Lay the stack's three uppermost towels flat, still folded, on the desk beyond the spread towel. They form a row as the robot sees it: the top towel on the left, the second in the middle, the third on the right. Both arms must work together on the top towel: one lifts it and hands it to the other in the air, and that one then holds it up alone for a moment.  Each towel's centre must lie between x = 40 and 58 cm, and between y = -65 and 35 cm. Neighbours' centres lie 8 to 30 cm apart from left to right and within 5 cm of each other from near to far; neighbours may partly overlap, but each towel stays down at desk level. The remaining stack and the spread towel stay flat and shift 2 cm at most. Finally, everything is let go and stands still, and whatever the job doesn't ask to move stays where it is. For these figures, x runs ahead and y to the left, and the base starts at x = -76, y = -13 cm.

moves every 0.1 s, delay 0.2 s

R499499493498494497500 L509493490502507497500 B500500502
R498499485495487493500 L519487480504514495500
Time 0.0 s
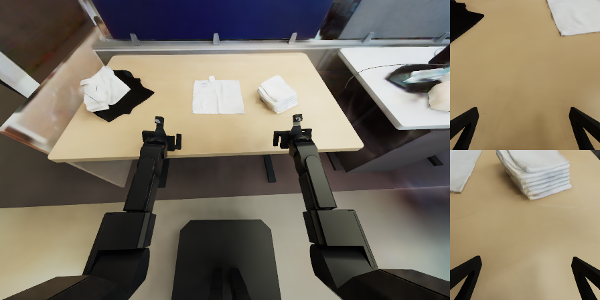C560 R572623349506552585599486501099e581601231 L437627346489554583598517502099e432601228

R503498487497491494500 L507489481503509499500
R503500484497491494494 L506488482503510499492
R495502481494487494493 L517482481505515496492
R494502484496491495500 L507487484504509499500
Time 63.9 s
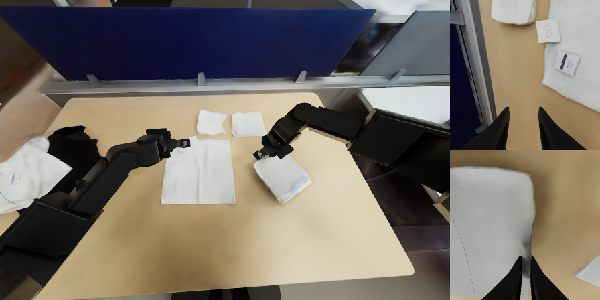C561 R551633318498600503445497584009e612555286 L449619331497567574503574433032e400587238

R499497502
hold
hold
hold
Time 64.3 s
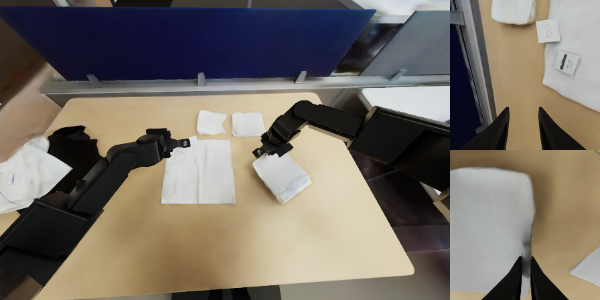C561 R550631319497600504445495584009e611555286 L449619331497567574503574433032e400587238

hold
hold
R503500516504506502492
R506500531508512504492
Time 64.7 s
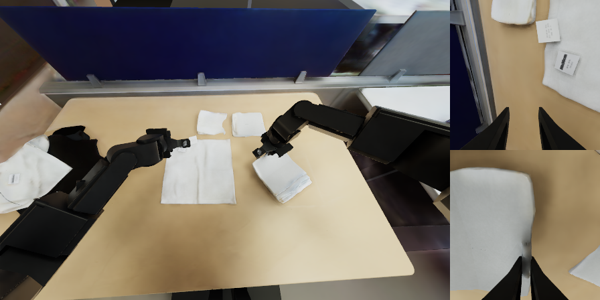C561 R550631319497600504445495584009e611555286 L449619331497567574503574433032e400587238

R509501523506509502492
R515506516505510501492
R520508519507514502492
R530512516506517501492
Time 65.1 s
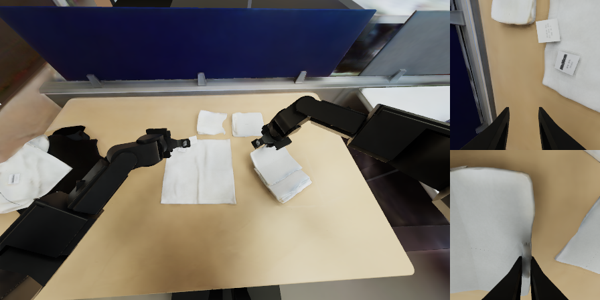C561 R550629329493599515456484588009e612555286 L449619331497567574503574433032e400587238

R540517510505518498492
R542518508505518498492
R539516508505517499492
R540515508506517499492
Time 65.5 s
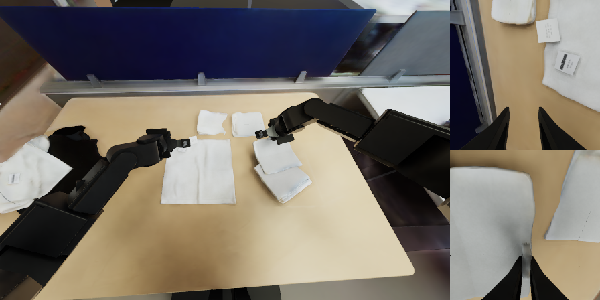C561 R558630339494596529477471593009e616556282 L449619331497567574503574433032e400587238

R540515509506517499492
R540517507505517498492
R540517508505518498492
R537517509505518499492
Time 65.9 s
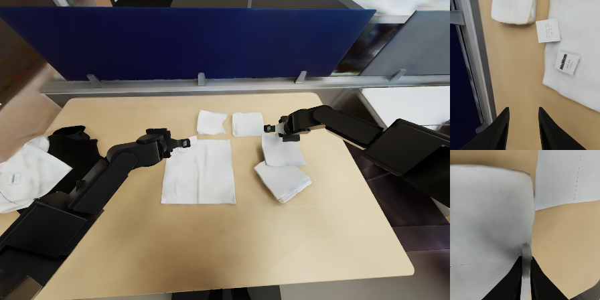C561 R570632346501591540500460591009e619559276 L449619331497567574503574433032e400587238

R536516511505518499492
R529516515505510498492
R522517519505502498492e492509502
R511516524505496498492e486506510
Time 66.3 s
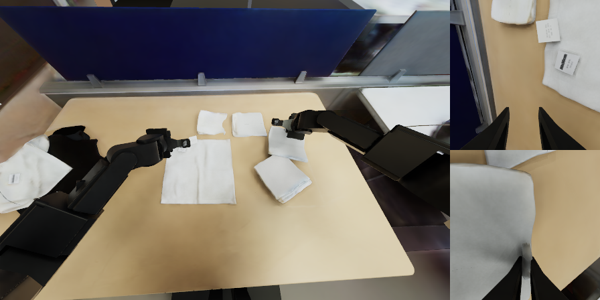C561 R583635354511586549521450584009e620562274 L449619331497567574503574433032e400587238

R503515529505493499492
R504510518502496498492
R507506521502496497492
R503510527504492497492
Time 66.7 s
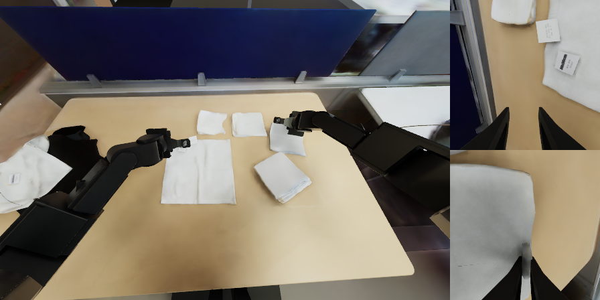C561 R586639365508582557516442580009e615563278 L449619331497567574503574433032e400587238

R505511520502496497492
R503511520502495497492
R504512526505492496492
R506510520502496496492
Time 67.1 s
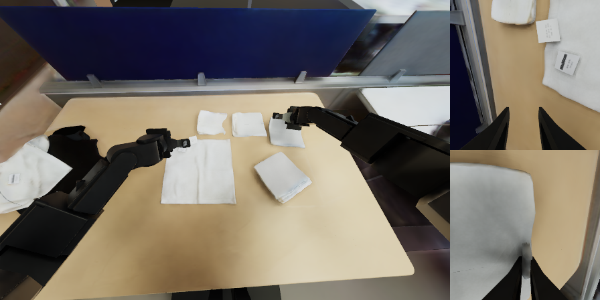C561 R585640375502578563509437577009e609562284 L449619331497567574503574433032e400587238

R506510519502496496492
R506510526504492497492
R509510516501497496504
R513507503499502495500
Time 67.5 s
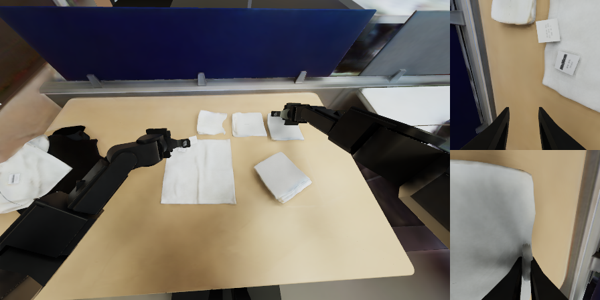C561 R583642386494572569500431572009e599561291 L449619331497567574503574433032e400587238

R509505496
R511506495499501497490
R510505495499500497492
R509506495498500498514
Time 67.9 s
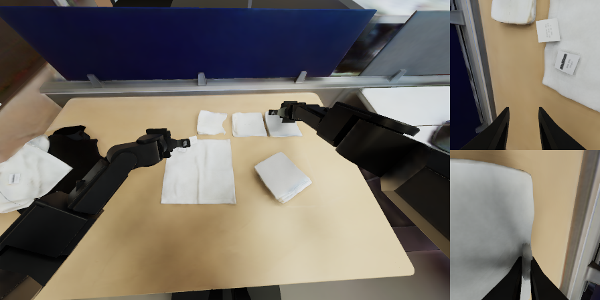C561 R581642390494571570498430571009e591560296 L449619331497567574503574433032e400587238

R509505495498500498512
R505503497499501498510
R501502498
R498501499
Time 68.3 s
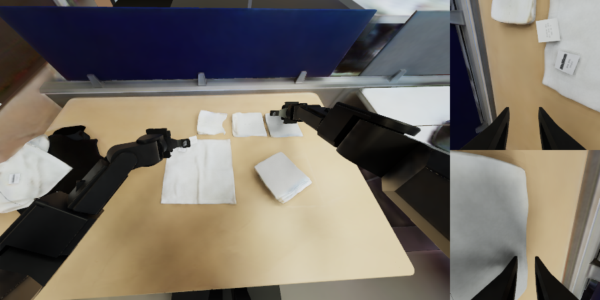C561 R584643389496572569497430572019e591560296 L449619331497567574503574433032e400587238

R498501499
R499491495500499500515
R499481490500499500515
R498465481501499502514
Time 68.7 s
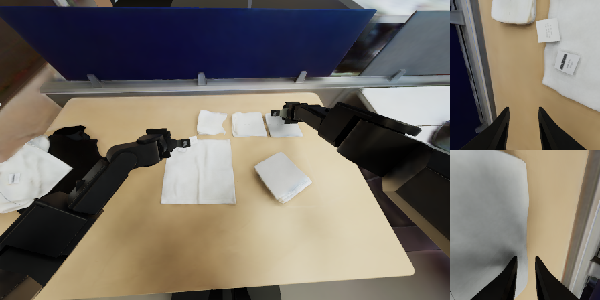C561 R585643389497572569497431572023e594560295 L449619331497567574503574433032e400587238

R494458472501499503507
R485458464502496505500
R483462458502496504500
R484468452501496503500
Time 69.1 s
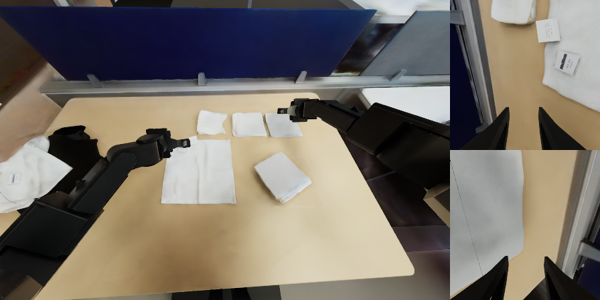C561 R590630380501573569497431573039e612556285 L449619331497567574503574433032e400587238

R487469450501496503500e535497458
R489479471501497503500e520500474
R489490491501498504500
R494496502
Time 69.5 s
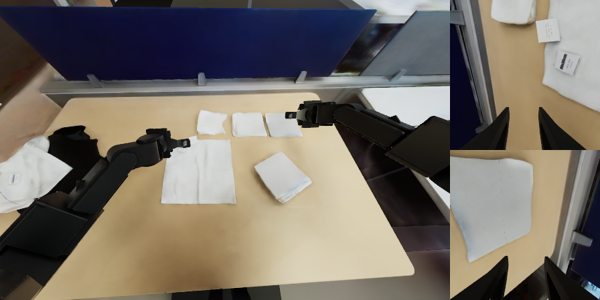C561 R589619362499572569495431572039e627553271 L449619331497567574503574433032e400587238

R495497502
R495496503
R495497503
R495498502
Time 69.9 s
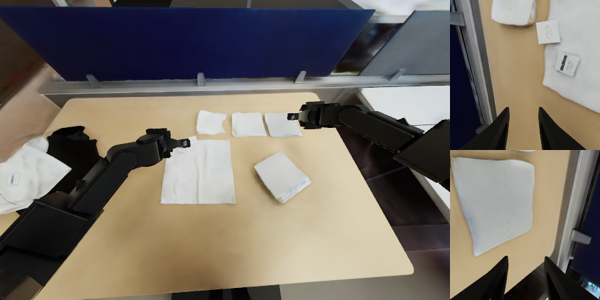C561 R589618361498572569495431572039e629552269 L449619331497567574503574433032e400587238

R497499501
hold
hold
hold
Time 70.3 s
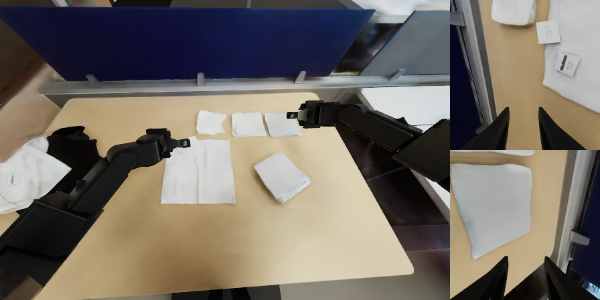C561 R587617361497572569496431572039e629553269 L449619331497567574503574433032e400587238

hold
hold
hold
hold
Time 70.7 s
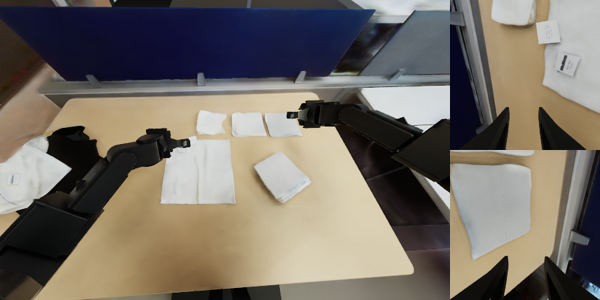C561 R587617361497572569496430572039e629553269 L449619331497567574503574433032e400587238

hold
hold
hold
hold
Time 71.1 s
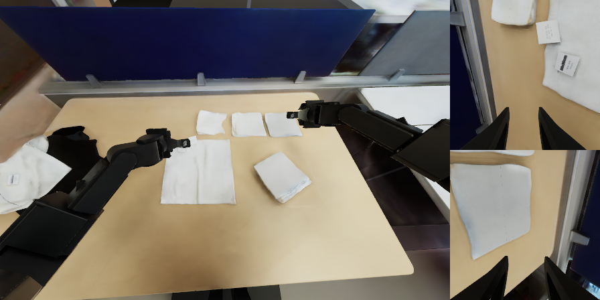C561 R587617361497572569496430572039e629553269 L449619331497567574503574433032e400587238

hold
hold
hold
hold
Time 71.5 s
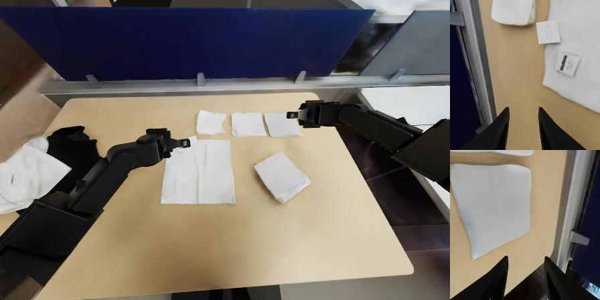C561 R587617361497572569496430572039e629553269 L449619331497567574503574433032e400587238

done
